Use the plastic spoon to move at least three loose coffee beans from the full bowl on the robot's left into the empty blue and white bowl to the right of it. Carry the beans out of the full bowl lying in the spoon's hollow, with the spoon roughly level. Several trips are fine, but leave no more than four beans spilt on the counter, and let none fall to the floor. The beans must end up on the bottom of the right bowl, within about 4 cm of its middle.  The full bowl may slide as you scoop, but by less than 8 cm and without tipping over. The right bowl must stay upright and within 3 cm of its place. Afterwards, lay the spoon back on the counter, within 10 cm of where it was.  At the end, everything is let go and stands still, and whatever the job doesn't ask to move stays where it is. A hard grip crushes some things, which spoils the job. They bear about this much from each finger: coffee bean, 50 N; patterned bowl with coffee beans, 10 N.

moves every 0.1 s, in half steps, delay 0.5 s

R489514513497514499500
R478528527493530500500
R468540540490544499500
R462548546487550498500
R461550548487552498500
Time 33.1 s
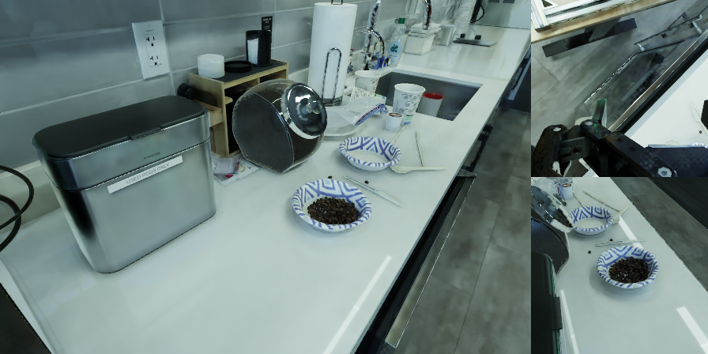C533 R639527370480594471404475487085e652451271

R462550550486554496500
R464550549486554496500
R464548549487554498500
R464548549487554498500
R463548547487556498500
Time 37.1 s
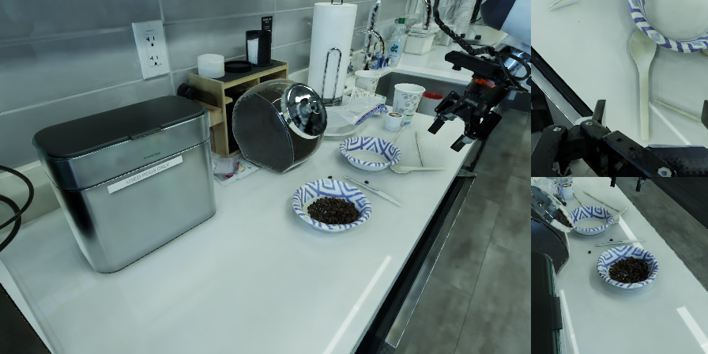C533 R605581413454588494489501599085e635450322

R488508500499500514460
R477518500498500529460
R468530498496498541460
R469540499497494546465
R483550503499494538474
R492552507499494526484
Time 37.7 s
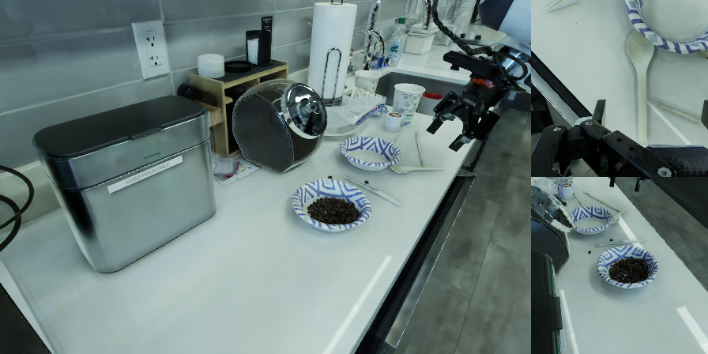C533 R604581414453588495491501600083e634450324

R496542505500494516493
R496532505502494511500
R498524504502494508500
R498514501503494505500
R500512500503494505500
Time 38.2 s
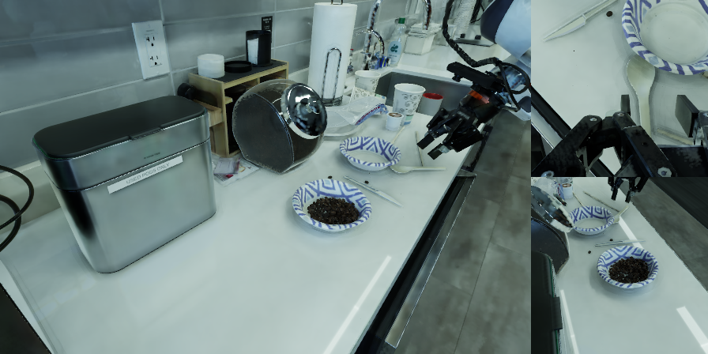C533 R599588413434575494492501600036e634454331

R499510498503494505500
R501512497503494505500
R501514495503496505500
R501514495503496505500
R503512494503496505500
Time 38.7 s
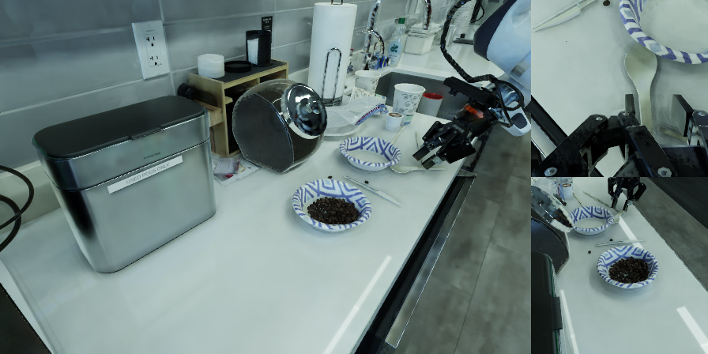C533 R598594414432573493492502600037e633457338

R504510495505496504500
R504508495504496502500
R504504495504496502500
R504504495504496502500
R504504495504496502500
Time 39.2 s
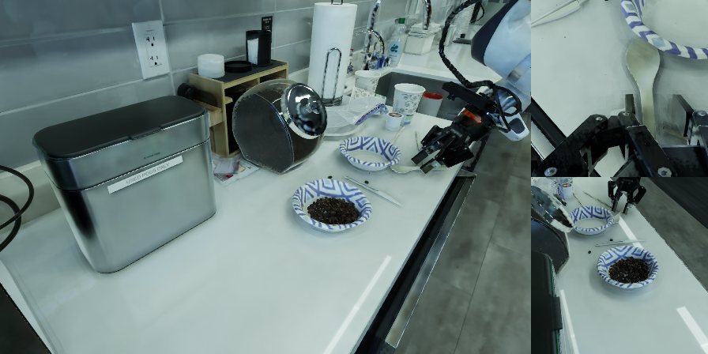C533 R598596413432573492491502600037e632458340

R504504495504496502500
R504504495
R504504495
R504504495
R504504495
R502504496
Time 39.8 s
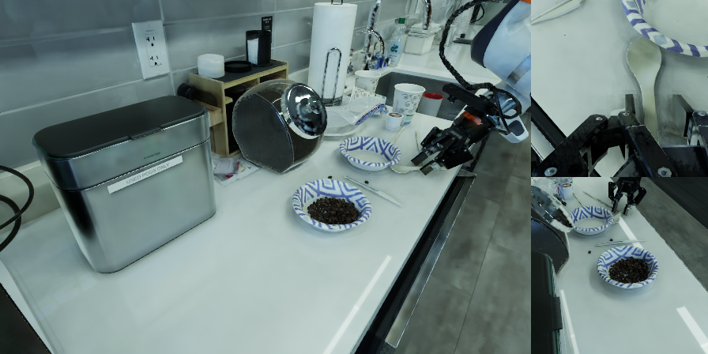C533 R598597413432573493491502600037e632458340

R502504496
R502504496
R502504496
R502504496
R502502496499500498463
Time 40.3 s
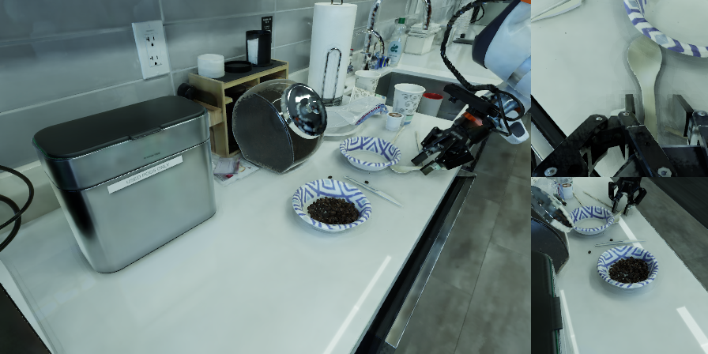C533 R598597413431572493490500599037e633459340

R502500496499500498463
R502502496499500498466
R502502496499498498476
R501504497501498497485
R501504497501498497491
R501504497501498497491
R501504497501498497491
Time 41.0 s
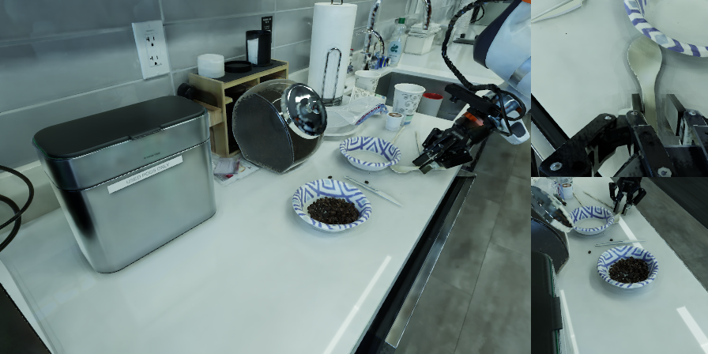C533 R598597413430571493490500599015e633459340

R501504497
R501504497
R501504497
R501504497
R501504497
R501504497
R501504497
R501504497
R501504497
R503500489498484497491
R506496478498468497491
R508484470500454496491
R508474470501448497491
R503440482501460495491
R497408495503474489491
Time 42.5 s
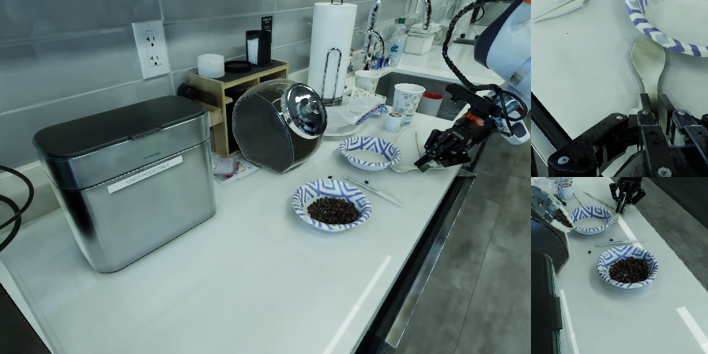C533 R598597413430571492488499599009e633459341

R462392490507478484491
R428380475510480478491
R405394461510478478491
R401414449510480478491
R409436447511480480491
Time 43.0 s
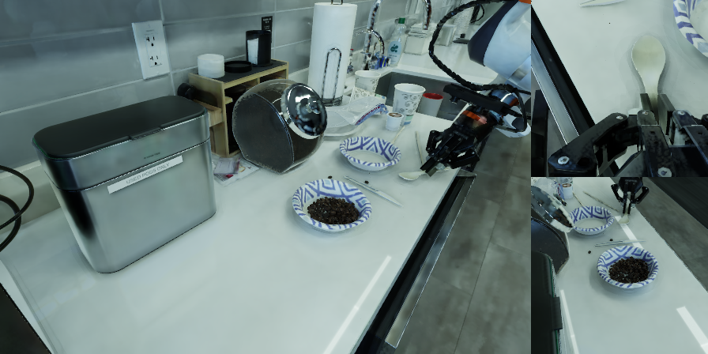C533 R600595407437573475464500593009e633458340

R443458459509488483491
R449464460510490485491
R447468457510488485491
R434466451511486484491
R444466461511490487491
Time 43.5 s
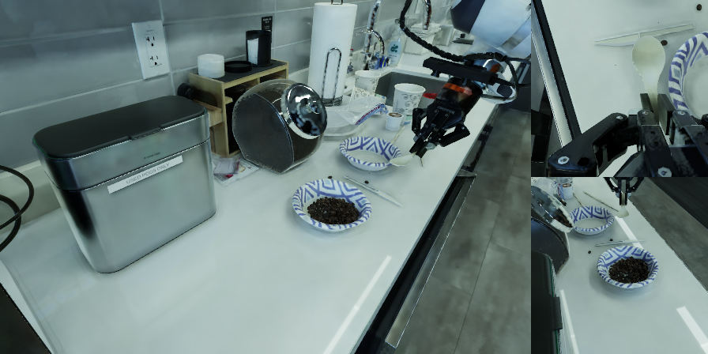C533 R585581402451581469447500585009e630453329

R441468455512490486491
R443470450514488487491
R436470442515486486491
R449472453512490488491
R448472451514490487491
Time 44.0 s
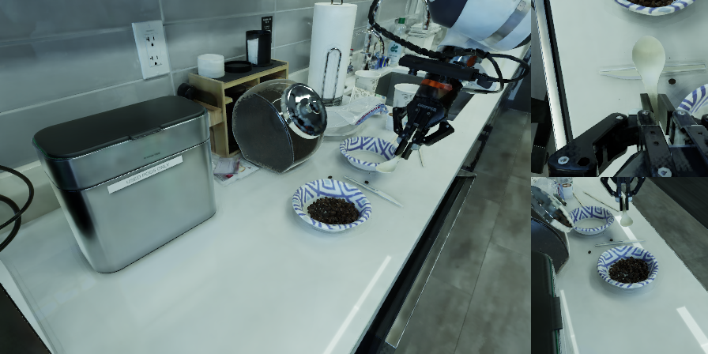C533 R573579394461586467437501578009e628450323

R449474449515490489491
R445476446516490488491
R454476453513492490491
R460476459514494492491
R468476465512496493491
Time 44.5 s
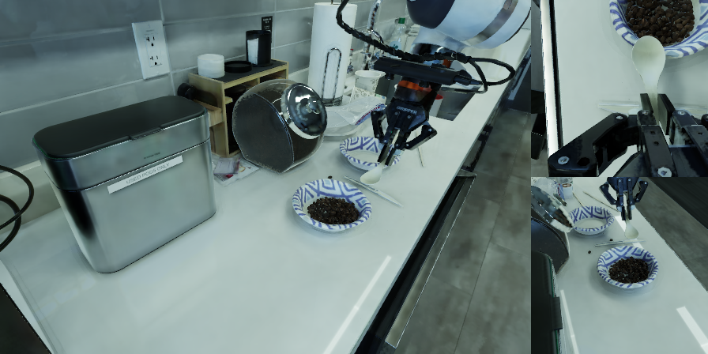C533 R562578385470590468429501570009e626449318

R472476472512498493491
R475476473510498494491
R478476478510500497491
R482476481510502497491
R484476484510502497491
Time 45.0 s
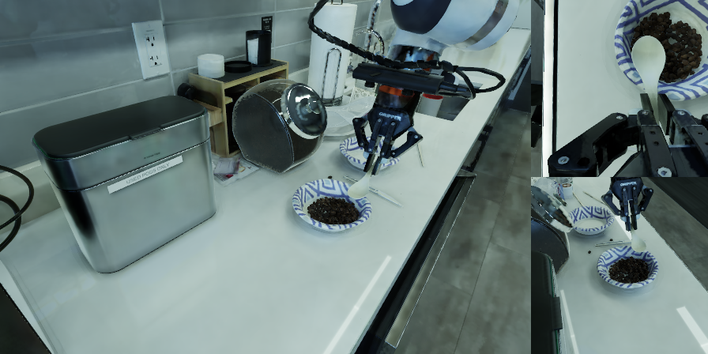C533 R554578377477592470423501563009e625449315

R485476486510502497491
R485476486510502497491
R485476486510502497491
R489476490508504498491
R493474492508504498491
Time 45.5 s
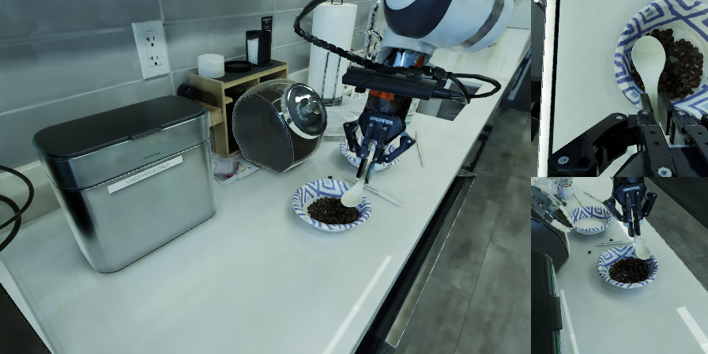C533 R550578373480594471420501560009e624449314

R498474497508506498491
R499474498506506499491
R498474497506506499491
R496476498506506499491
R498478497506506499491
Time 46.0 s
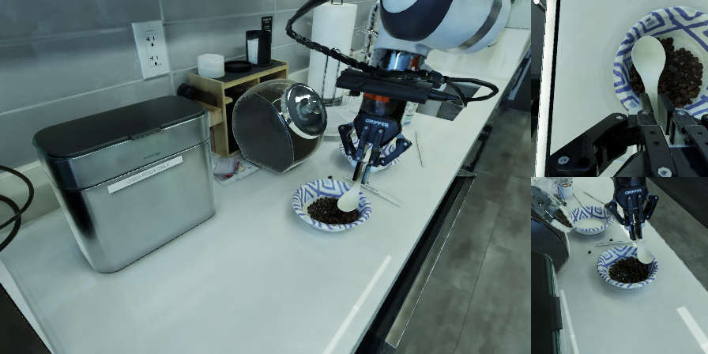C533 R547578370482594472418501558009e623448313

R500484496
R502492499
hold
R502504503
R499506503
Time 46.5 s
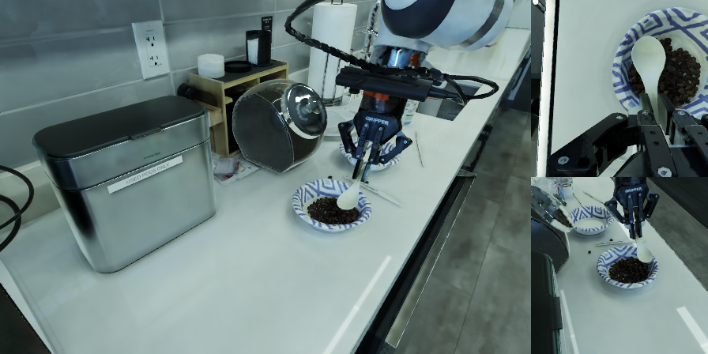C533 R547576370482595474419501559009e624448311

R499504503
R498504504
R498504504
R498504504
R498504504
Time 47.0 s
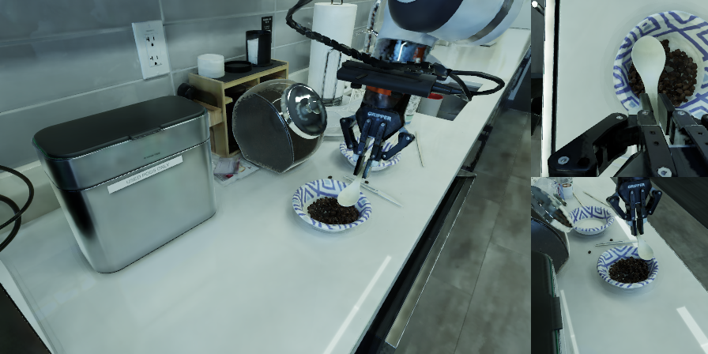C533 R547575370482595476420500560009e626447309

R497502502
R497502502
R497500502
R495500503
R495498503
R495498503
R497498502
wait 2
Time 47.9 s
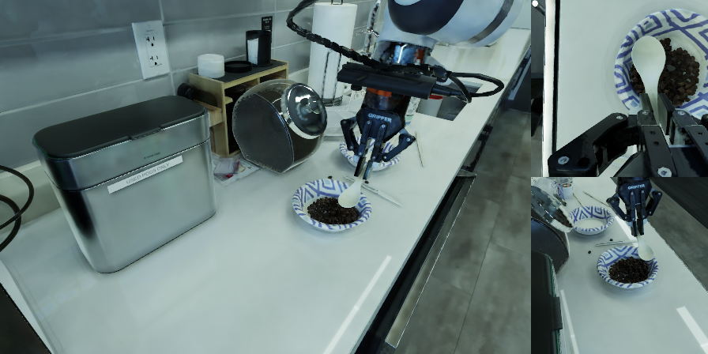C533 R548576370482595476420500561009e625448310

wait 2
R491496508508486498491
R479492519518472494491
R469490525525462495491
R458490527527458495491
R457492525528456497491
R457492525530454499491
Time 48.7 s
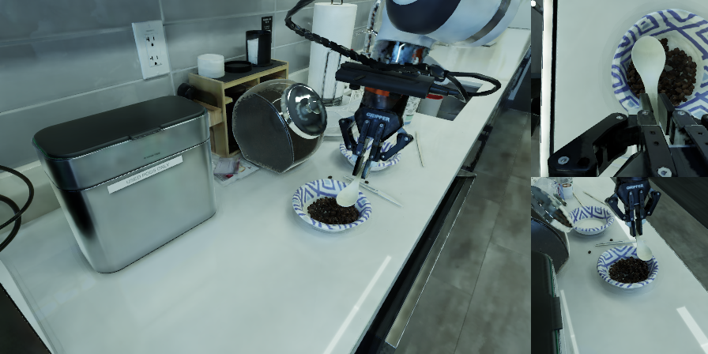C533 R547575371482596476420500560009e625448310

R459492524528454500491
R461492521529454502491
R462492518529454502491
R463492517527452503491
R464494514528452504491
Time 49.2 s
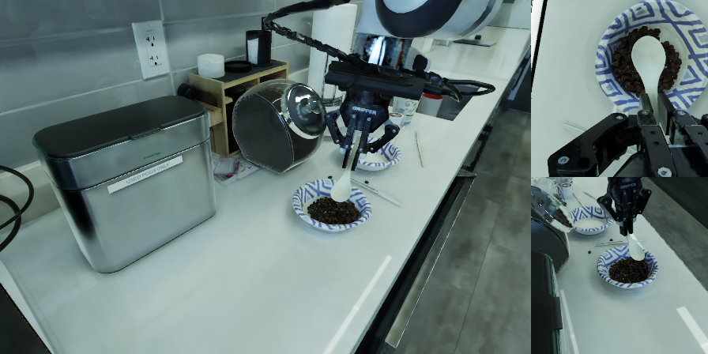C533 R541573376491599490407495537009e623448311

R466494513528452504491
R470496508528452504491
R474496504526452505491
R478498501527452507491
R481498499527452507491
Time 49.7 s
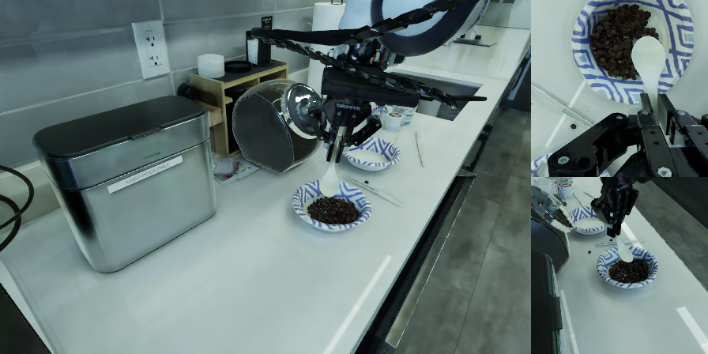C533 R534571380491599506401490507009e621448311

R485498497527452510491
R485498495527452510491
R493506492526464508491
R501514490527476507491
R507524489523488507491
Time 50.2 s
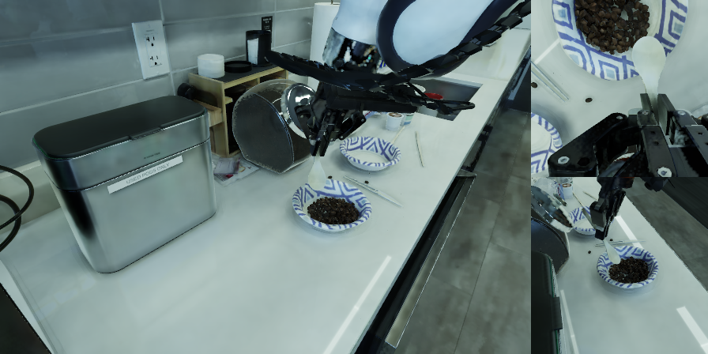C533 R527570383483597520404488476009e620449311

R512530488517496506491
R510534489509500507491
R509534492503502505491
R506524494499504505491
R504522495499504505491
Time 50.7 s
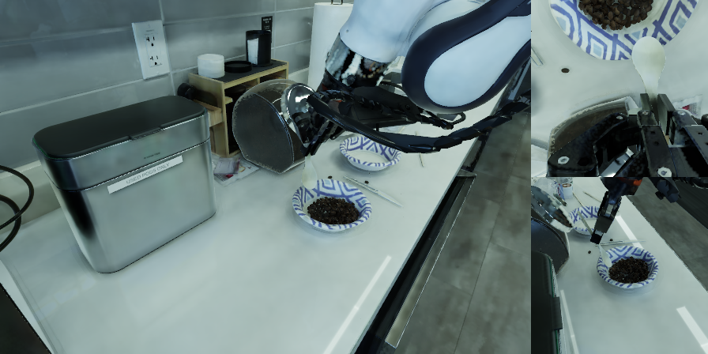C533 R523571383474591532412491453009e620449312

R500518496
R498512497
R498512497
R497512495
R498510492
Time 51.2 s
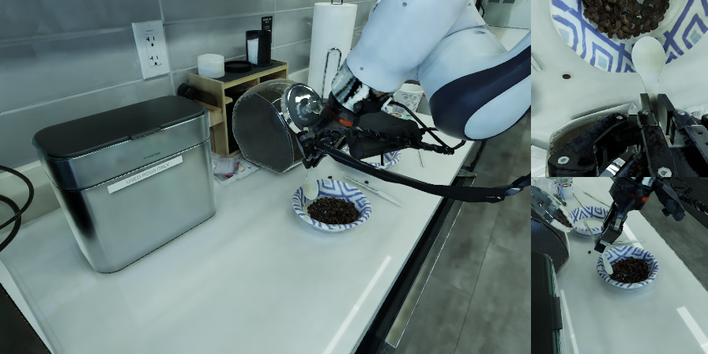C533 R525577382473589536413493452009e619450315

R498510489
R498508489
R498508489
R499506491
R498506492
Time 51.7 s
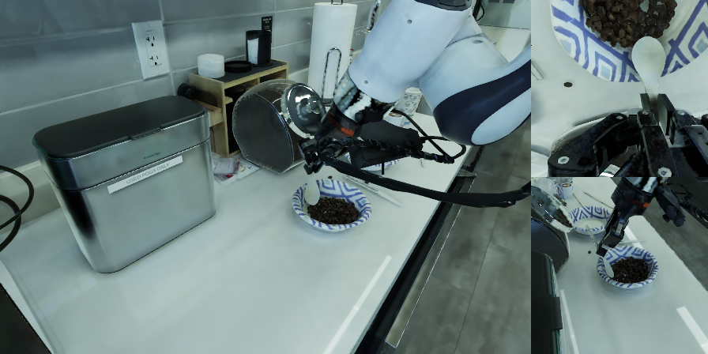C533 R526580382473589536412492452009e617451317

R498506492
R498506492
R498506492
R498506492
R499506494
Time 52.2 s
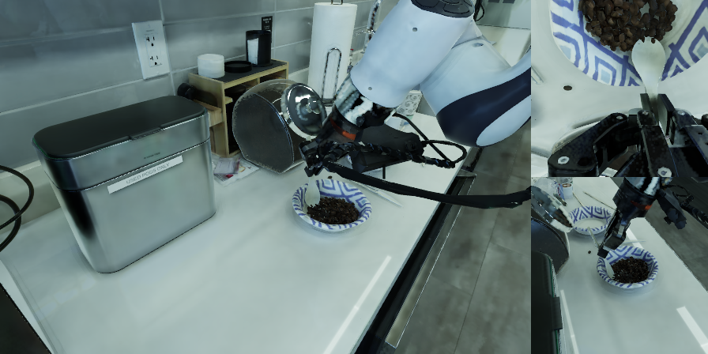C533 R526581381472589537412492452009e617451318

R499506494
R499506494
R499506494
R500506496
R500504496
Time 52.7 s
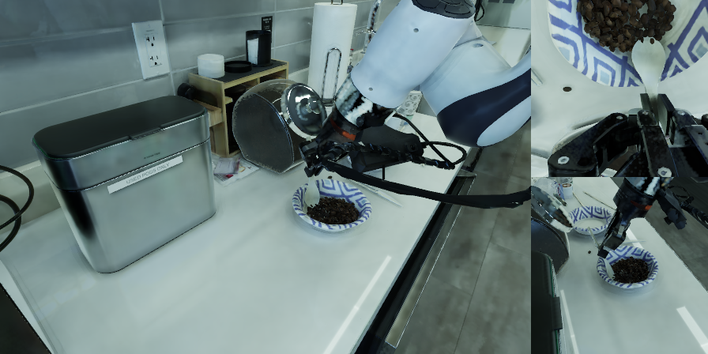C533 R526581381471589536412491453009e617451318

R500504496
R500504496
R501504495
R502504496
R502504496
R502504496
R502504496
R502504496
R502504496
R502504496
R502504496
R502504496
R502504496
R502504496
R502504496
R502504496
R502504496
R502504496
R502504496
R502504496
R502504496
R502504496
R502504496
R502504496
R503504498
R503504498
R503504498
R503504498498500497491
R503504498495498496491
R505506497493498495491
R507506496490498494491
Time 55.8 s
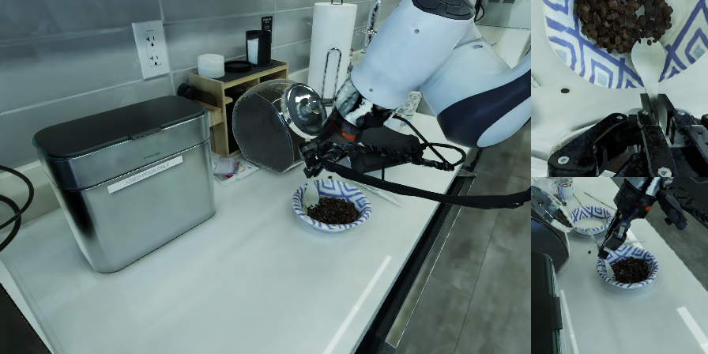C533 R525581381471589536412490453009e617451318

R512506493489498493491
R517508493487498494491
R521508492486500492491
R524508493485500490491
R526508494485498490491
R526508494484498489491
R529508494484498489491
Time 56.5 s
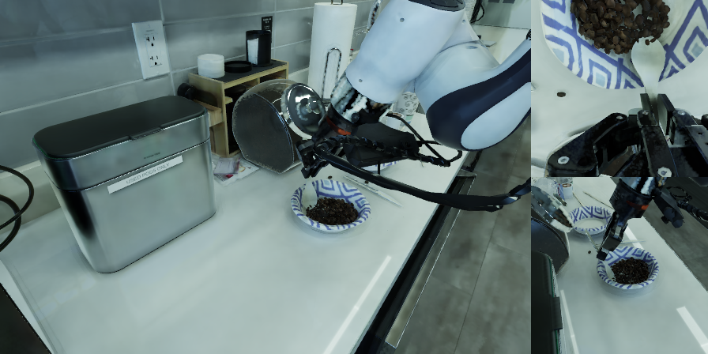C533 R524581381471591531412488454009e616451318

R529510494483498487491
R527510495481498488491
R527510498480498486491
R527510498479498487491
R525510499479496487491
